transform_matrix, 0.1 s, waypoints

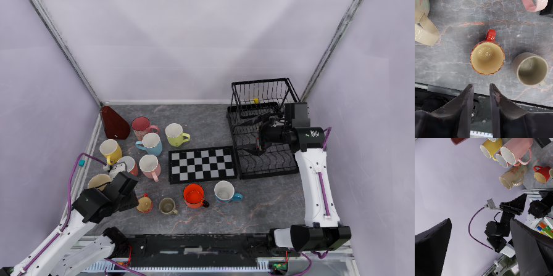R 305 -151 359, 42 72 -56, -66 -18 -73, 73. L 146 241 160, 49 7 -87, 27 -96 8, 20. Camera -94 -40 981, 53 0 -85, 0 -100 0
right matrix: 0.621 -0.663 0.419 0.305 -0.675 -0.180 0.715 -0.151 -0.399 -0.727 -0.559 0.359; gripper: 0.073
left matrix: 0.829 0.270 0.490 0.146 0.273 -0.960 0.066 0.241 0.488 0.079 -0.869 0.160; gripper: 0.020

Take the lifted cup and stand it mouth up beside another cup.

done
